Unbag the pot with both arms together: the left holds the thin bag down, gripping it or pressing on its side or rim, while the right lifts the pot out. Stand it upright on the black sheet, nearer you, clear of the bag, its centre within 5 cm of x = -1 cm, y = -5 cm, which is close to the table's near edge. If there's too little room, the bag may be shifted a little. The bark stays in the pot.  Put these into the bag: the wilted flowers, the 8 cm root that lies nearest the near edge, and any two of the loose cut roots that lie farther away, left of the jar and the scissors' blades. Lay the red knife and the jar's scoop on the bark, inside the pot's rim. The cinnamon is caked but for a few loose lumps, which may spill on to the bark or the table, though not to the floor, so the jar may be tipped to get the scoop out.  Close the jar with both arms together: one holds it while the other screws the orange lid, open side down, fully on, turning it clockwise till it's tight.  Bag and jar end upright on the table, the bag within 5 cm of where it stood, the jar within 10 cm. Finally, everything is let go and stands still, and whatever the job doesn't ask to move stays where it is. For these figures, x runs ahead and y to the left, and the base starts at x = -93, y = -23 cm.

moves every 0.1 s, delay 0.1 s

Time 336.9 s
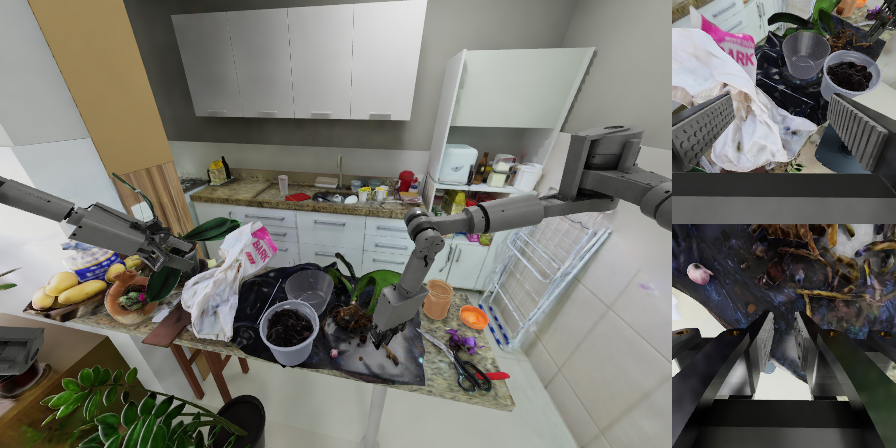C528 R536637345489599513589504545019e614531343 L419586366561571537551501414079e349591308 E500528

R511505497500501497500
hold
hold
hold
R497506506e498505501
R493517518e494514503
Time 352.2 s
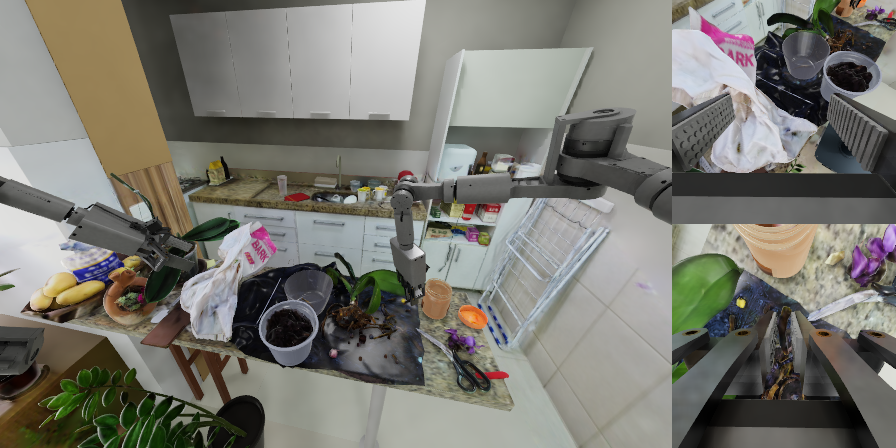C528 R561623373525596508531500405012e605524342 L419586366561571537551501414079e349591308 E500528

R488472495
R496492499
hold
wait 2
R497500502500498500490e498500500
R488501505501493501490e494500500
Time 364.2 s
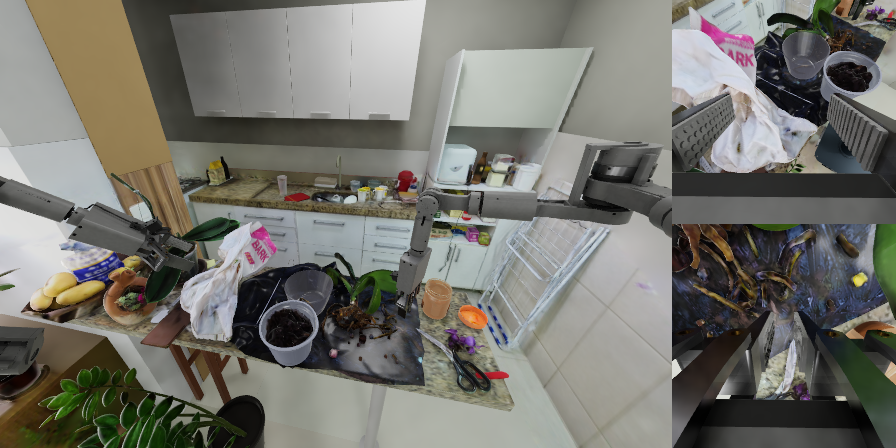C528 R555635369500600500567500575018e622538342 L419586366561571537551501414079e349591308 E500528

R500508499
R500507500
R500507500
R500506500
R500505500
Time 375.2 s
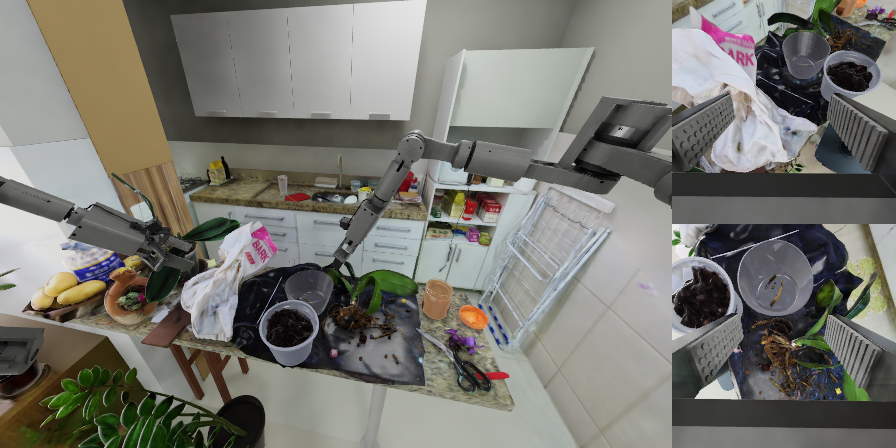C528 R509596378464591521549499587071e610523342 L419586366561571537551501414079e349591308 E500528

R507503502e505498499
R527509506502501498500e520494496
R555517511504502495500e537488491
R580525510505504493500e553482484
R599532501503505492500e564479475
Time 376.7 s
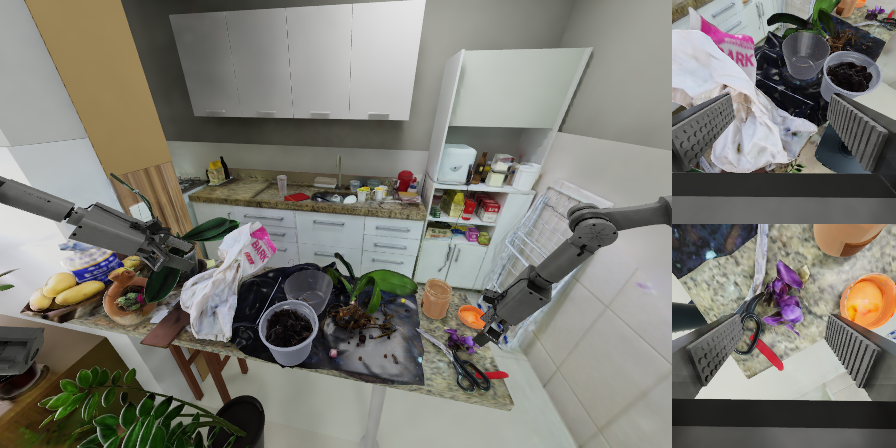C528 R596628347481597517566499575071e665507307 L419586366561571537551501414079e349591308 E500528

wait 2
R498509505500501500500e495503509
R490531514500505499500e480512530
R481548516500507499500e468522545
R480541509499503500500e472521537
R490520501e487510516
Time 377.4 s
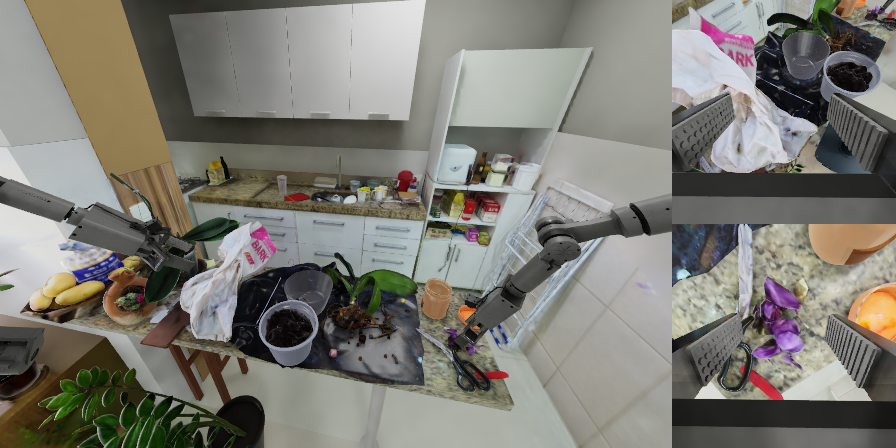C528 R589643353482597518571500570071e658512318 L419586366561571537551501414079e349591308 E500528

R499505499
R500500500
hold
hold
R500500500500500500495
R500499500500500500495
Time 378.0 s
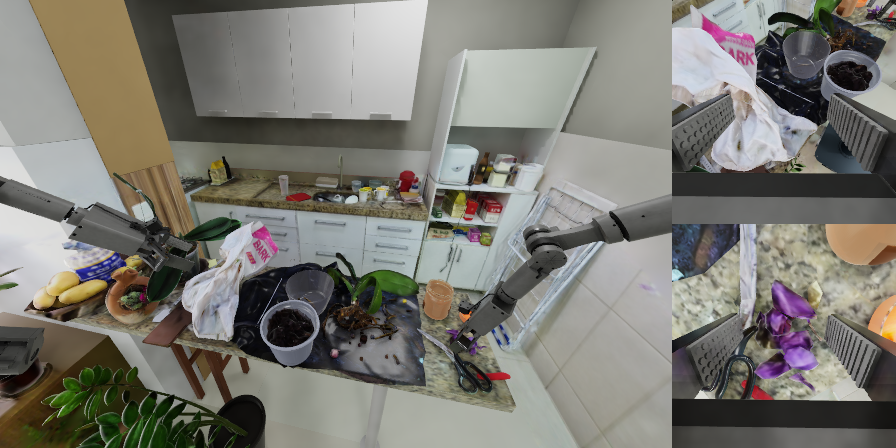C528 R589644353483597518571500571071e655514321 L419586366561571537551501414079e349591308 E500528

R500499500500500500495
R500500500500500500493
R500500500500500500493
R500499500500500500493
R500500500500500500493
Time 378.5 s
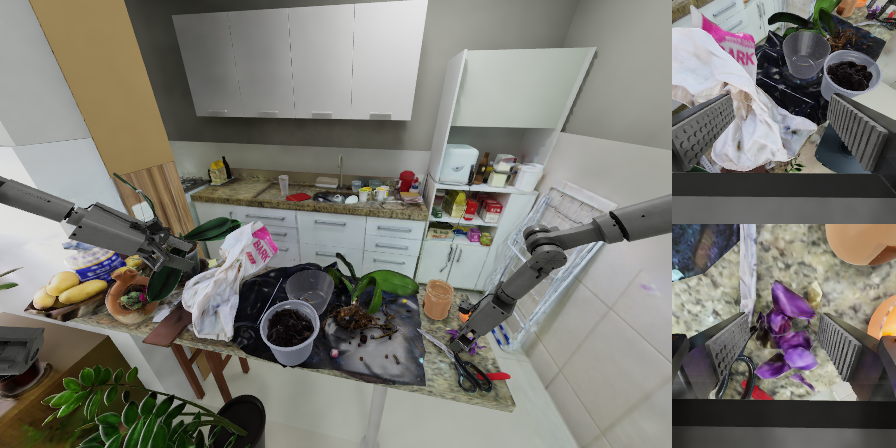C528 R589644353483597518571500571060e655514321 L419586366561571537551501414079e349591308 E500528

R500500500500500500493
R500500500500500500493
R500500500500500500493
R500500500500500500493
R500500500500500500493
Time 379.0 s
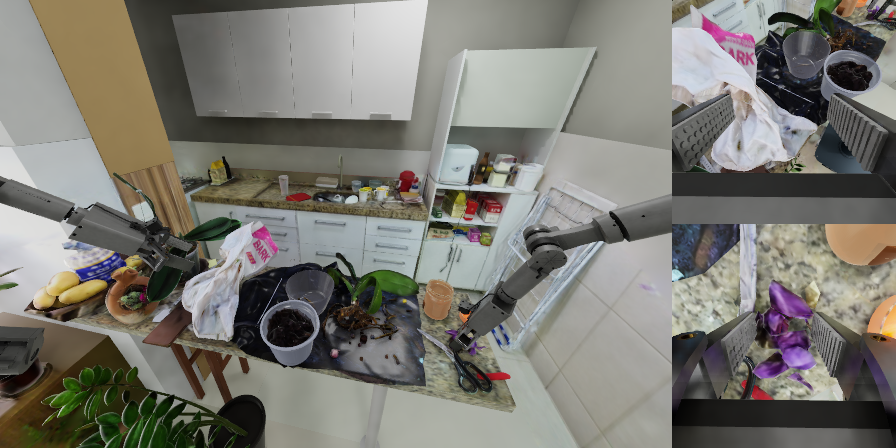C528 R589644353483597518571500571049e655514321 L419586366561571537551501414079e349591308 E500528

R500499500500500500493
R500499500500500500495
R500500500500500500495
R500492500500500500507
R500484500
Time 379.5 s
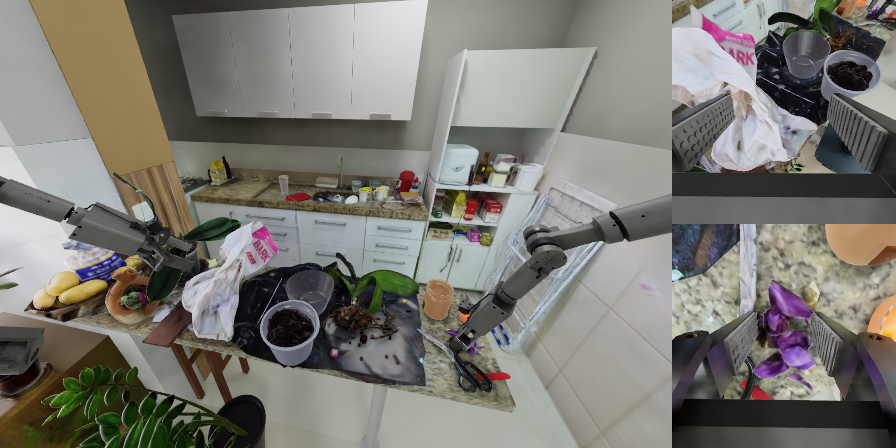C528 R589643353483597518571500570048e656513320 L419586366561571537551501414079e349591308 E500528

R500471500
R500461499
R499457500
R499457500
R492452495
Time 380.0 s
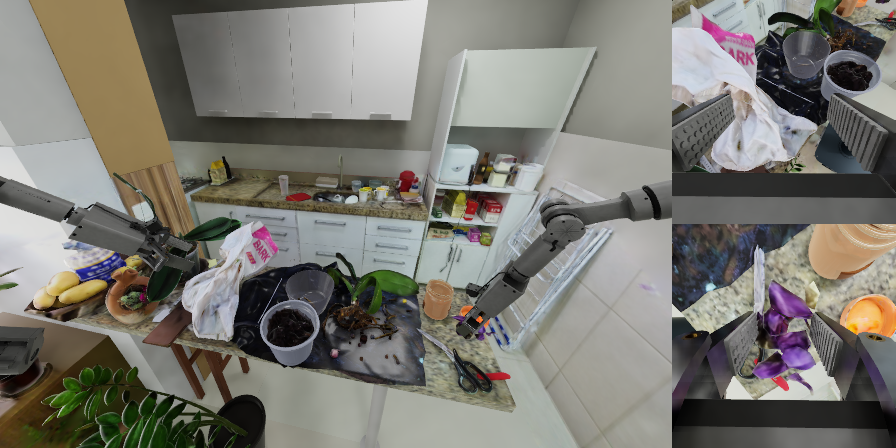C528 R590625352483597518572499570048e659506313 L419586366561571537551501414079e349591308 E500528

R486447490
R490467495
R497490501e498492496
Re498495499
hold
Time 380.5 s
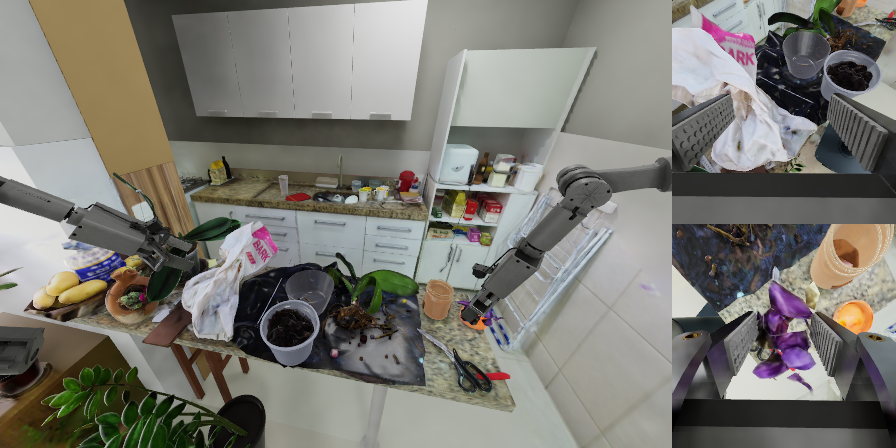C528 R587612349483597518572499570048e661500307 L419586366561571537551501414079e349591308 E500528

hold
hold
hold
hold
R497500503e498499502
R491499511e490498509
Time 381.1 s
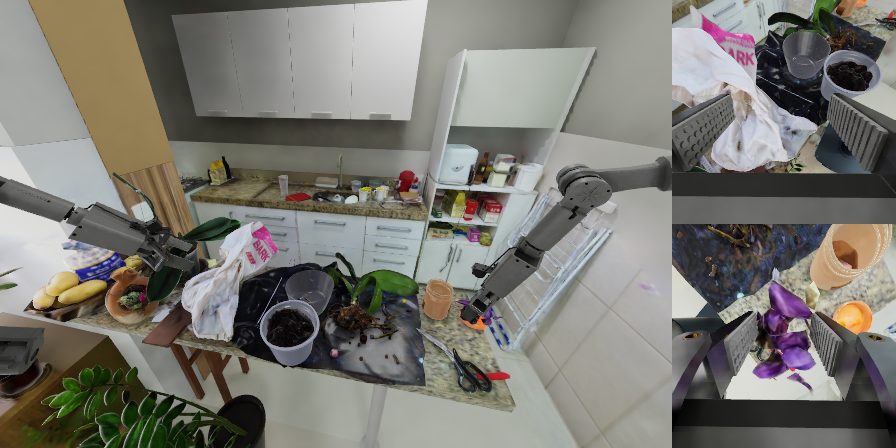C528 R586612350483597518572499570048e659500308 L419586366561571537551501414079e349591308 E500528

R482499521501501500500e481497518
R472498531e470497526
R461498537e459497532
R450498542502500501500e449497534
R440498544503500501500e441499534
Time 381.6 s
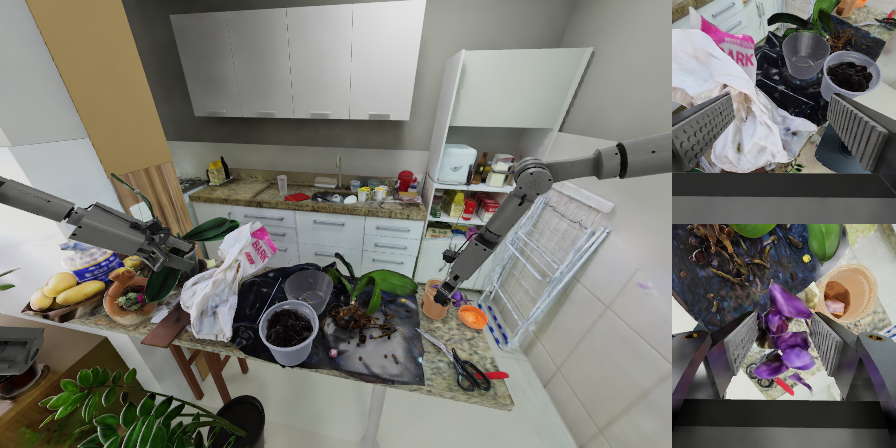C528 R569611367482596521573499569048e641499320 L419586366561571537551501414079e349591308 E500528

R430498543503500501500e433501532
R421498540503499502500e427504528
R415498534504499503500e424506522
R411498527504499503500e423508515
R410498519504498504500e424511508
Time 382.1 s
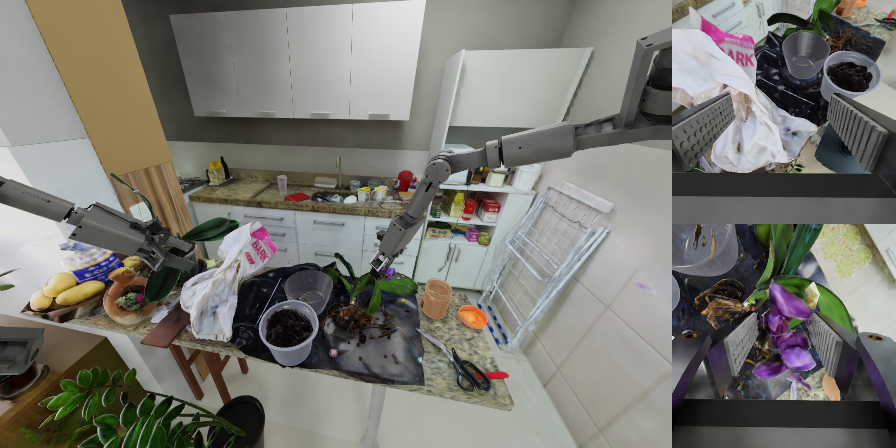C528 R533609386479594526573498569048e610501333 L419586366561571537551501414079e349591308 E500528

R412498511504498504500e430512502
R419499504503498504500e436513497
R427498498503497504500e445512493
R441498496503498503500e456510492
R456499495502498503500e468508493
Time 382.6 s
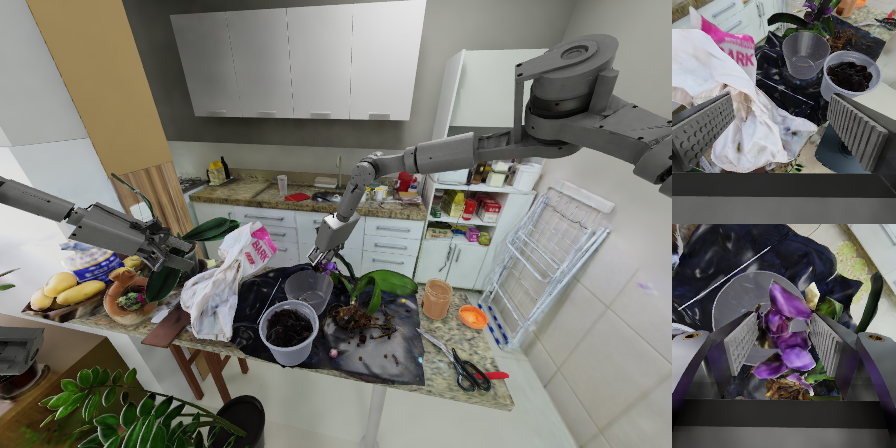C528 R491608390470590531571499571048e577507333 L419586366561571537551501414079e349591308 E500528

R474500496e481505495
R490500498e493502498
R498499500
hold
hold
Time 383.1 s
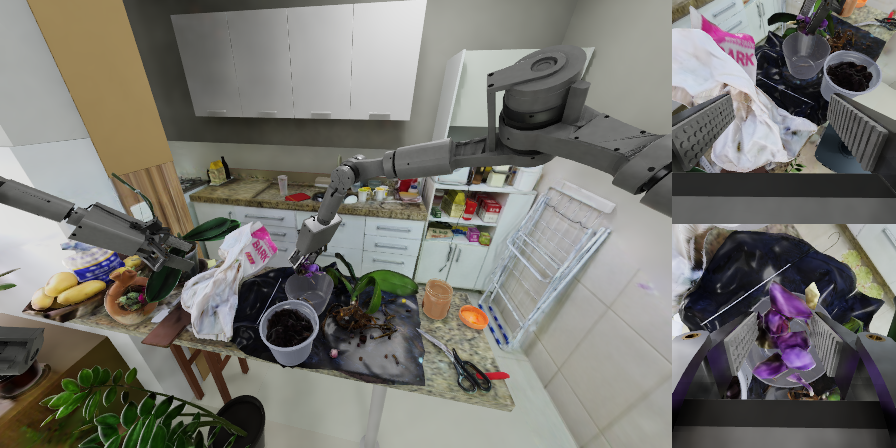C528 R481608388468589531569500572048e568511331 L419586366561571537551501414079e349591308 E500528

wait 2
R499527503e495515505
R498577504e487544512
R500588499e487551512
R501548493e493527505
R500511496
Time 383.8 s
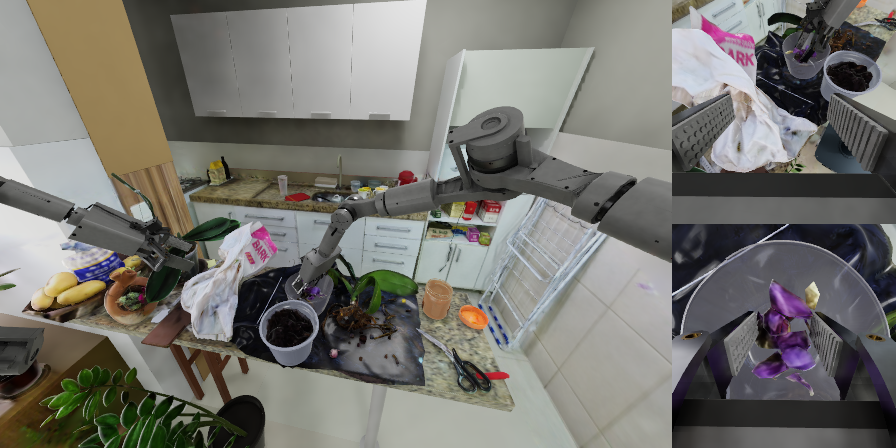C528 R481634388468590531569499572048e565523334 L419586366561571537551501414079e349591308 E500528

hold
hold
hold
R500500500500500500516
R500500500500500500516
R500500500500500500513
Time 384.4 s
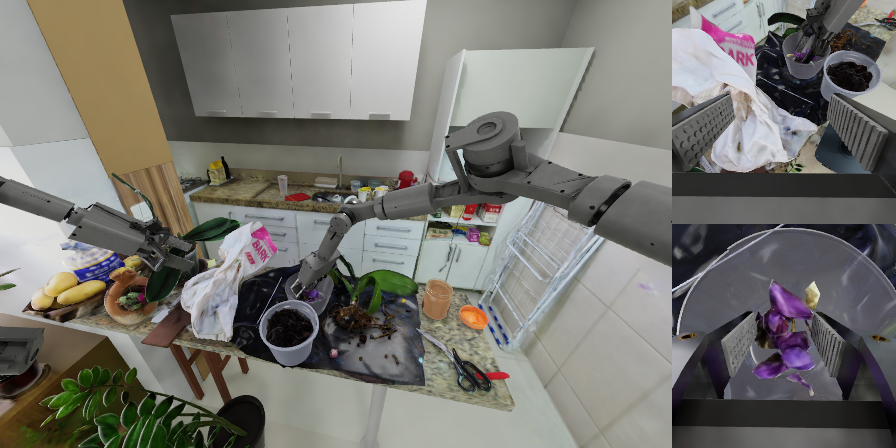C528 R481634388468589531569499572054e565524334 L419586366561571537551501414079e349591308 E500528

R500500500500500500505
hold
hold
hold
R505482494500500500495
R511465488500500500495
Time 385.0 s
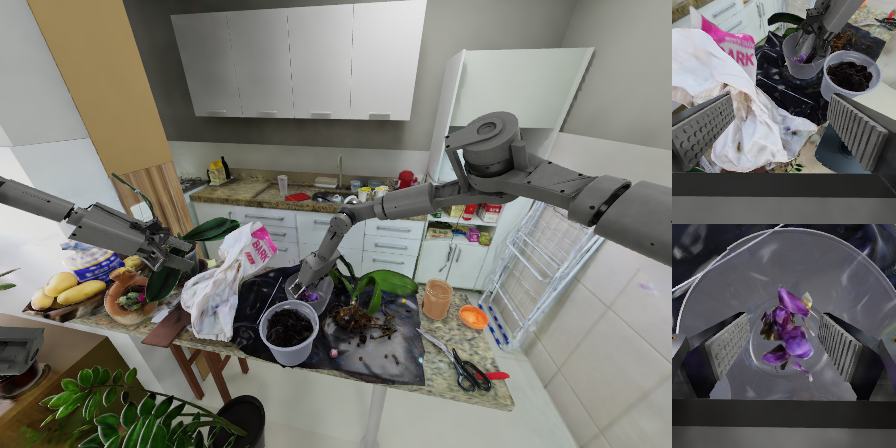C528 R481633388468589531569499572061e566523334 L419586366561571537551501414079e349591308 E500528

R516458487500497499495
R518461484500493498493
R520463482499489497493
R521465479498486496493
R522465479498486496493
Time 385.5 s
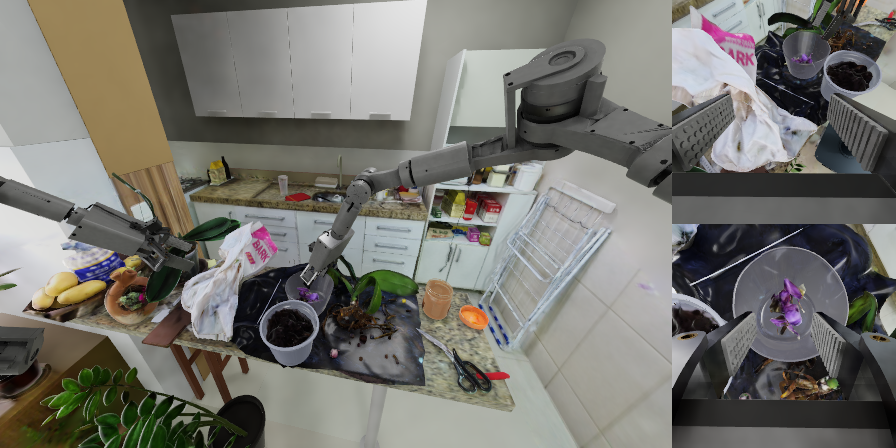C528 R492612378468592525558498582048e579505332 L419586366561571537551501414079e349591308 E500528

R522465479499486496493
R522465479499486497493
R522466479498485496494
R512480489499492498495
R501493498
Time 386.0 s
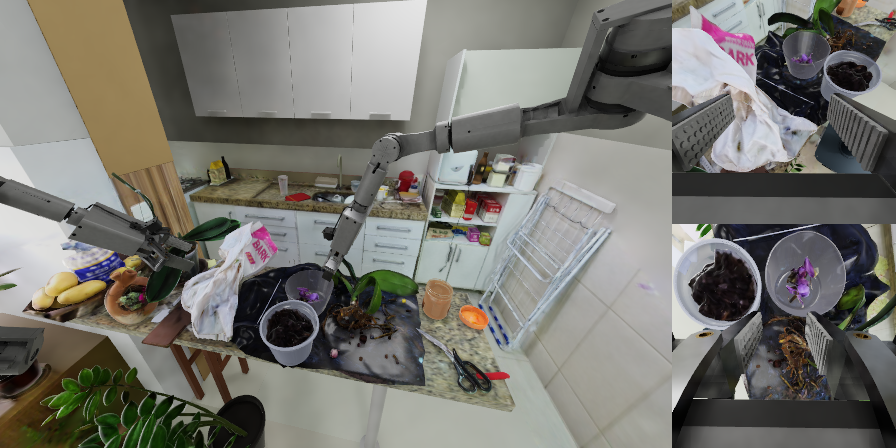C528 R502597369470594515537497593038e591497330 L419586366561571537551501414079e349591308 E500528

hold
hold
R506502502e504501501
R521509506500498499500e516504504
R542518510500496498500e533509508
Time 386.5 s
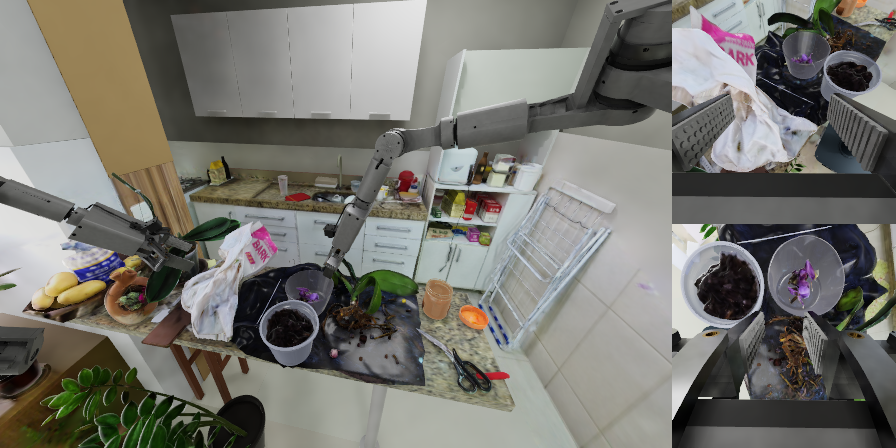C528 R503597368470594515535497593035e595497330 L419586366561571537551501414079e349591308 E500528

R562527512499495498500e549513509
R578534509499494497500e562517506
R591540502499493497500e571520500
R599544491498492497500e578521492
R604546479497492497500e579521482
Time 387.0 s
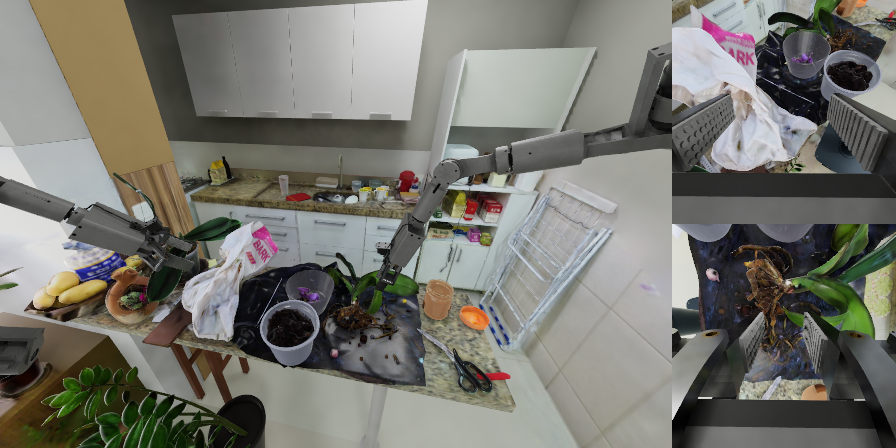C528 R547616371473596510521496598035e626505330 L419586366561571537551501414079e349591308 E500528

R602544467498492497500e577519472
R597540457498492497500e572515464
R587533449498491497500e563511458
R576526447498492497500e553506455
R563519448498493498500e543502456
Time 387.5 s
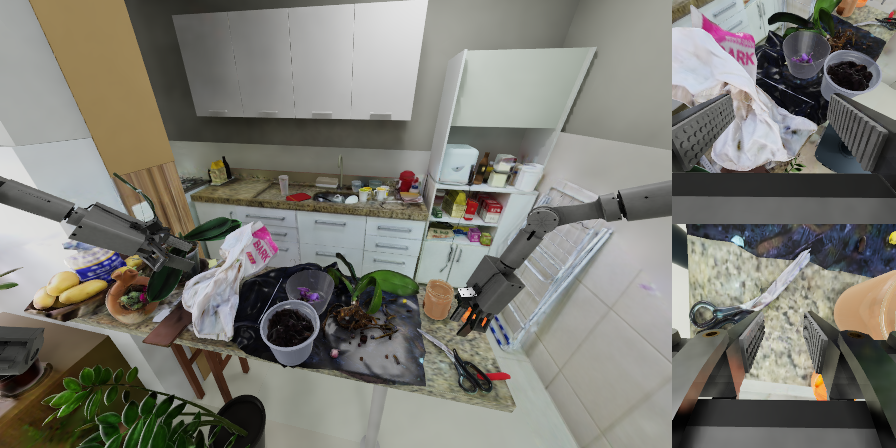C528 R595635349478598503503498600035e660512315 L419586366561571537551501414079e349591309 E500528

R548513454498495499500e532499461
R534508465499496499500e522498469
R519504479e512498481
R507501492e504499493
R501500498
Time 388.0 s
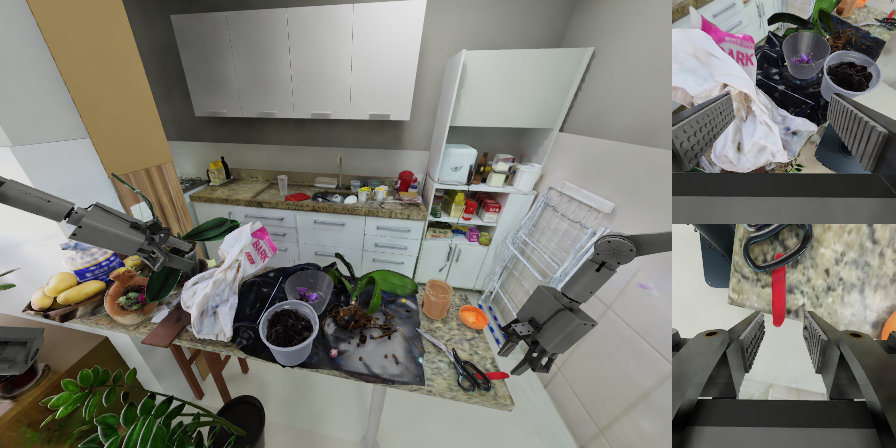C528 R610640334480598500497500600035e672512301 L419586366561571537551501414079e349591308 E500528

hold
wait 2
R494507499e496503508
R483520497e489509523
R480523494499501500500e487511525
R489512494e493506514
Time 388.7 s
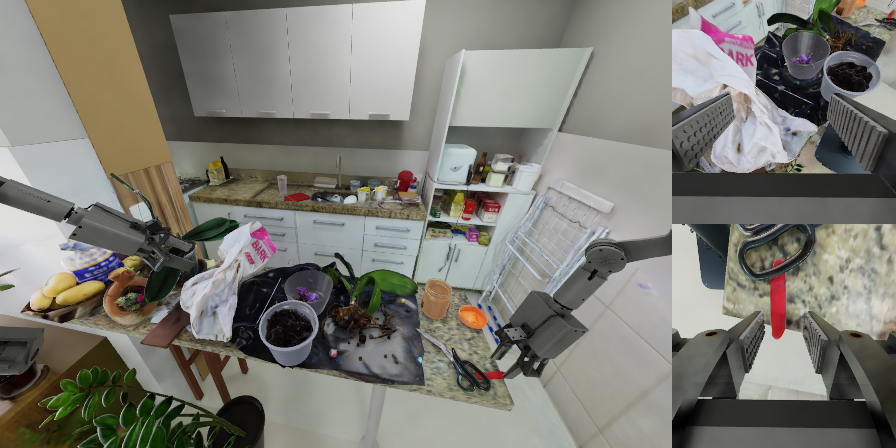C528 R606644334479598501497499600035e670514305 L419586366561571537551501414079e349591308 E500528

R497503498
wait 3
R500501500
R499503500
R500502499
R500503499
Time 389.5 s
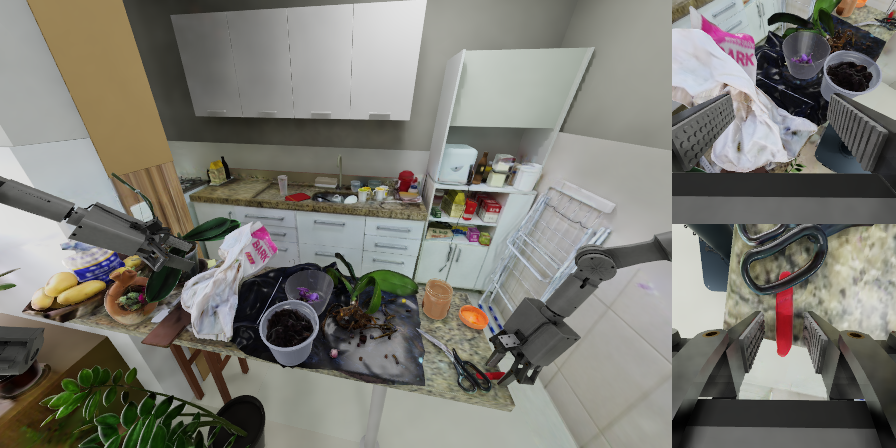C528 R604647332479598500497500600035e669516308 L419586366561571537551501414079e349591308 E500528

R500504500
R500503500
R500503500
R500504500
R500500500
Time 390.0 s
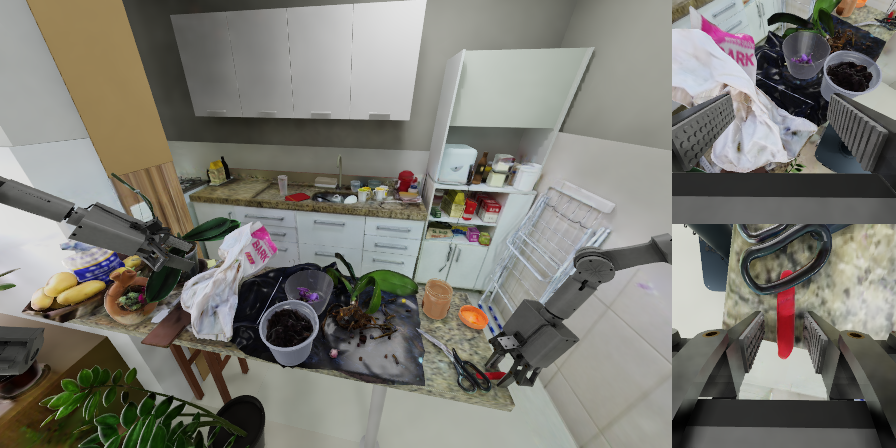C528 R604648332479598500497500600036e668516309 L419586366561571537551501414079e349591308 E500528

R500500500
R500500500
R500499500
R501499500
hold
R500499500
R500498500
R500498500500500500464
R500499500500500500464
R500500500500500500475
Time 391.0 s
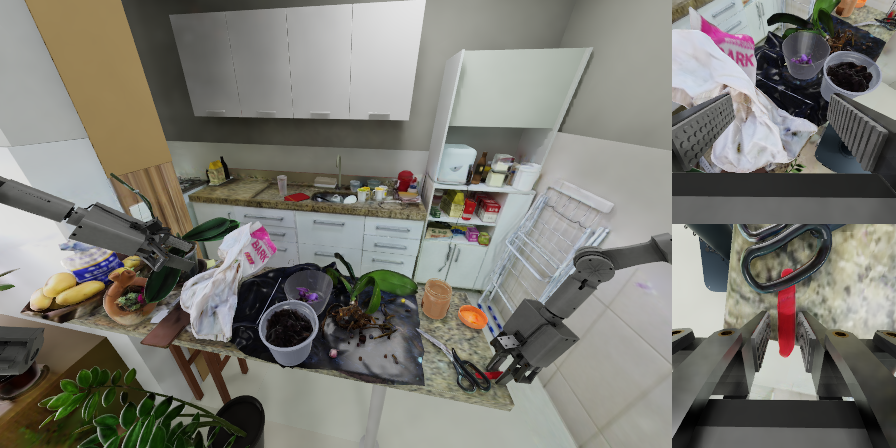C528 R604648332479598499498500600020e668516309 L419586366561571537551501414079e349591308 E500528

R500500501500500500486
R500500501500500500486
R500500500500500500485
R506500500
R511499501
R509499501
R510499501
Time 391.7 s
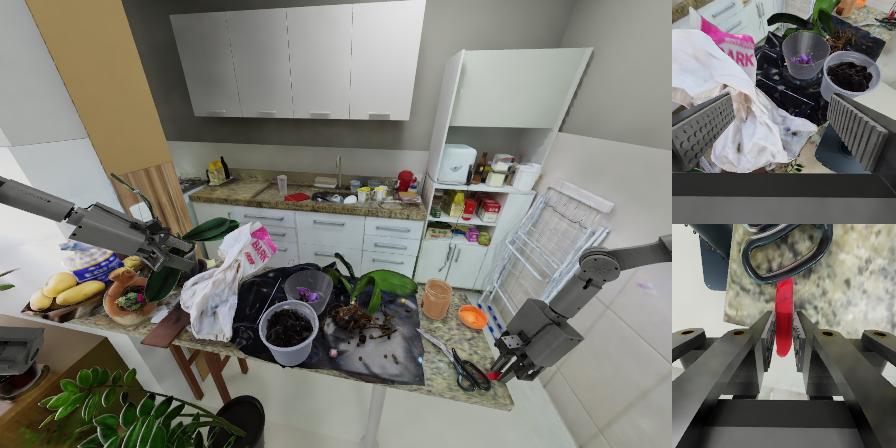C528 R607647332479598499497500600015e670515306 L419586366561571537551501414079e349591308 E500528

R512498500
R512498501
R510489501
R509480500
R505464502
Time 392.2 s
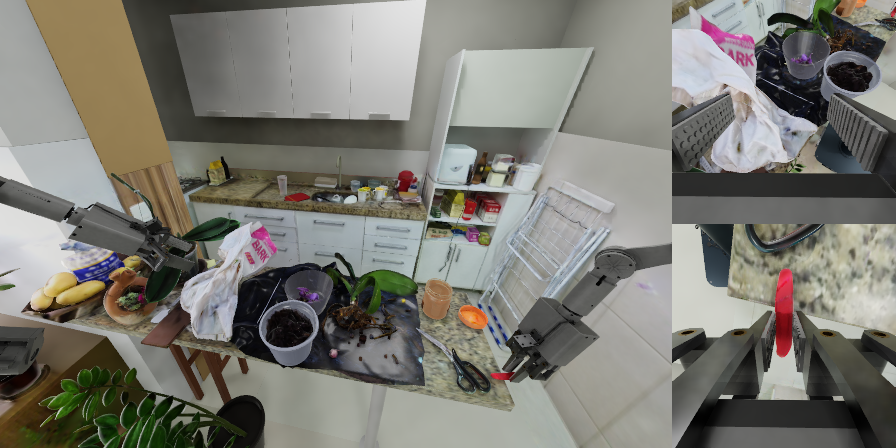C528 R613645332480598499497501600015e673514301 L419586366561571537551501414079e349591308 E500528

R501451502
R499445504
R499446503
R499468503
R499491504
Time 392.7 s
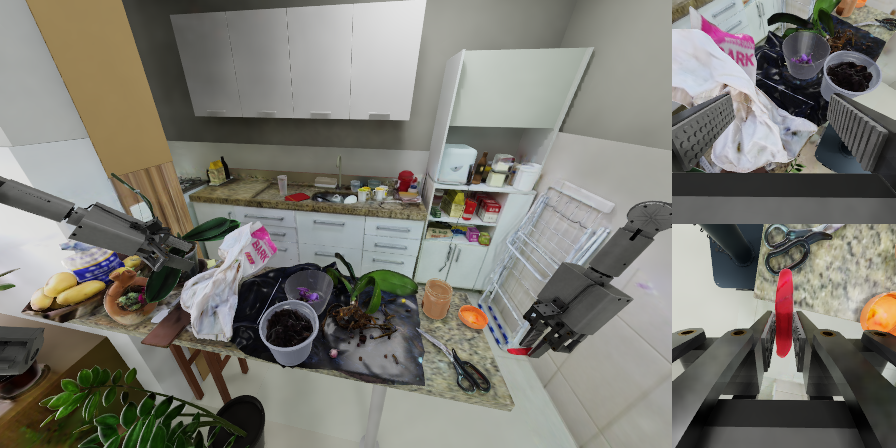C528 R613621332480598499498500600015e677507288 L419586366561571537551501414079e349591308 E500528

hold
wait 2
R499500502e499500502
R495499508e496500510
R489499517e491500520
R482499525e485501530
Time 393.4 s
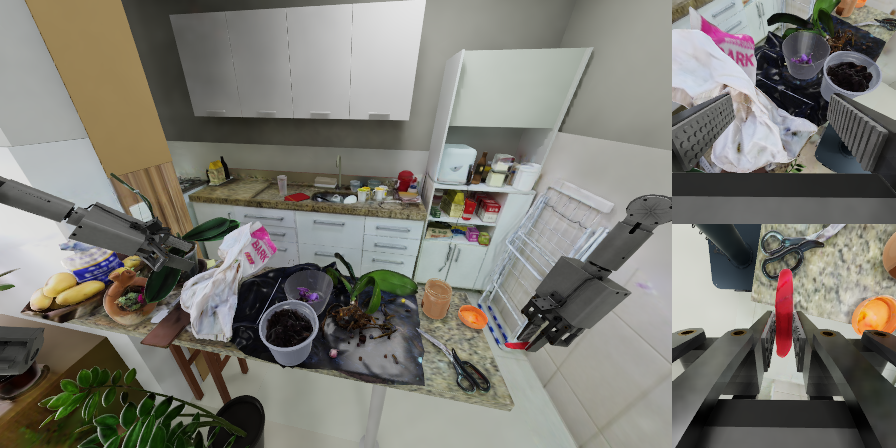C528 R612620334480598499497500600015e676507290 L419586366561571537551501414079e349591308 E500528

R475499532499499499490e479502539
R467498537e471502546
R458497540e464501548
R449496541500499499490e456501549
R440495541e448501550
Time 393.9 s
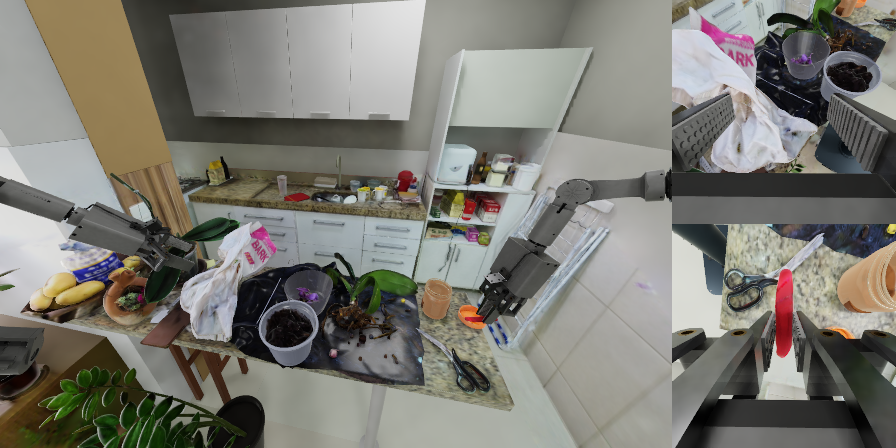C528 R596619353481598498497501600015e661508311 L419586366561571537551501414079e349591308 E500528

R430494539501498499490e440501548
R423494534e433501543
R416493527500497500490e427501537
R411493519e423501530
R407493511501498500490e420502522
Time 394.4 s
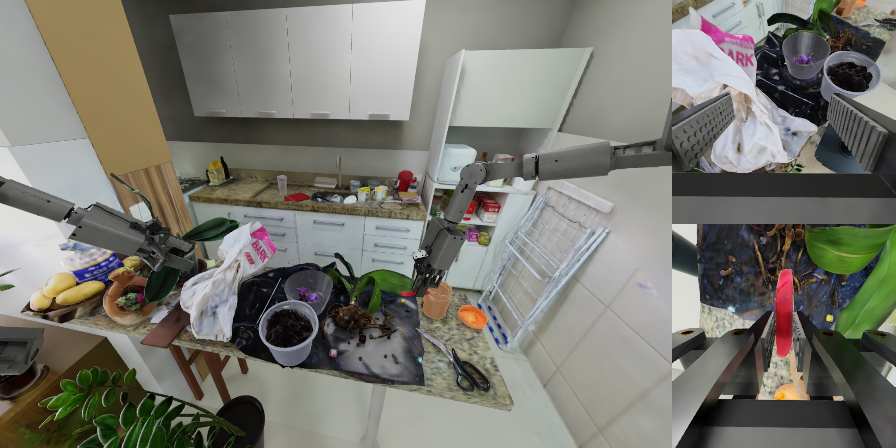C528 R553615371482598498495501600015e624509333 L419586366561571537551501414079e349591308 E500528

R406493502e420503514
R408494493501497501490e422503506
R412496485501497501490e425504499
R418496480e429505493
R426498476500498500490e436507489
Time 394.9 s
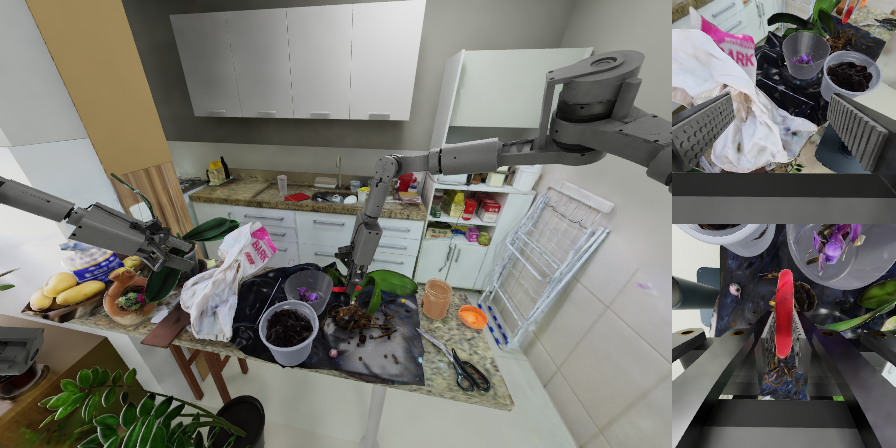C528 R510612369481598499493499600015e589510337 L419586366561571537551501414079e349591308 E500528

R435499474e444507486
R445500474500498501490e454506485
R457500477e464505486
R470501482e474504489
R482501489e484503493
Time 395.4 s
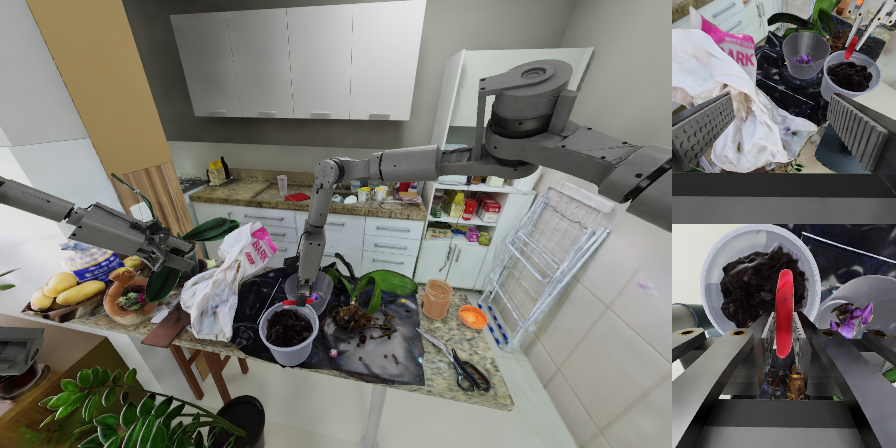C528 R480612356480598499490499600015e564513330 L419586366561571537551501414079e349591308 E500528

R493500496e494501497
hold
hold
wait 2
R498513501e498509502
R495537503e493524505
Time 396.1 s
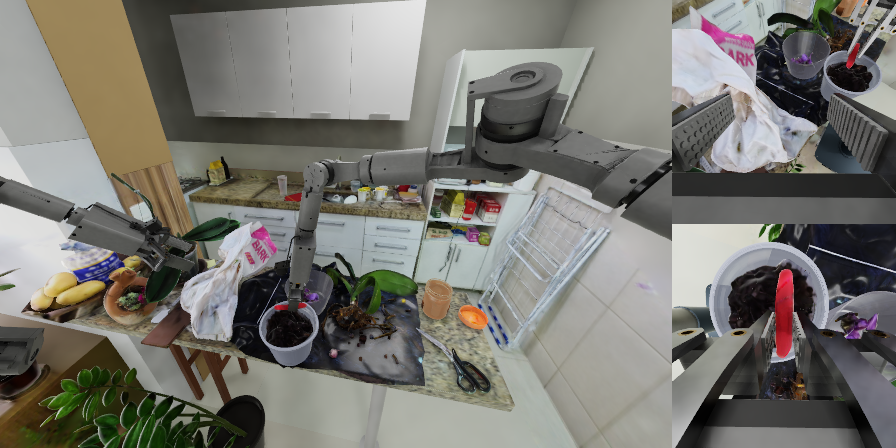C528 R478613355479598499490499600015e560516329 L419586366561571537551501414079e349591308 E500528

R496542502e492527505
R499523499e496514502
R500506498
hold
hold
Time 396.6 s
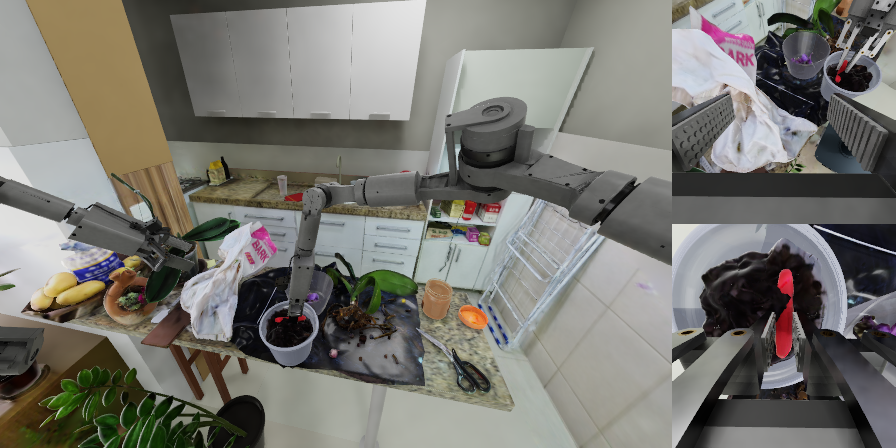C528 R477625355480598498491500600015e558522330 L419586366561571537551501414079e349591308 E500528

hold
R500500500500499500515
R500500500500499500515
R500500500500500500515
R500500500500500500507
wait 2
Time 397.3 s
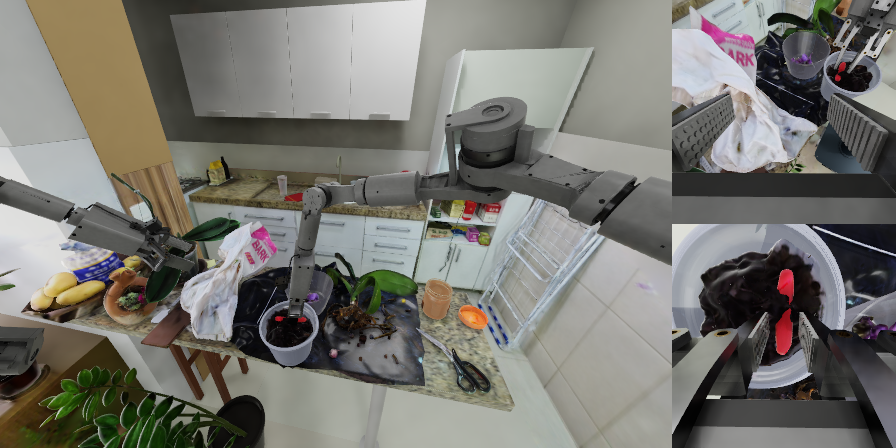C528 R477625355480598498490499599028e559521330 L419586366561571537551501414079e349591308 E500528

hold
R503482500
R507464500
R512458503501501504540
R516460505501503506540
R523463506502505509540
R526465506503505513524
